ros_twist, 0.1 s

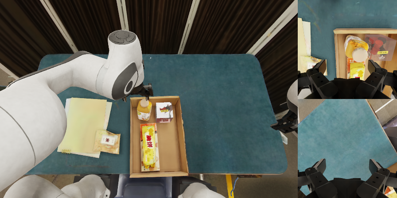R 332 -458 321, 0 0 -100, -85 53 0, 85. L 396 61 225, -13 -5 -99, 12 -99 3, 85. Camera 154 -7 870, 36 2 -93, 7 -100 1

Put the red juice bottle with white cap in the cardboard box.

right_twist: {linear: {x: 0.000, y: 0.000, z: 0.000}, angular: {x: 0.00, y: 0.00, z: 0.00}}
right_gripper: {position: 0.085}
left_twist: {linear: {x: 0.067, y: 0.023, z: 0.015}, angular: {x: 0.02, y: -0.05, z: 0.00}}
left_gripper: {position: 0.085}
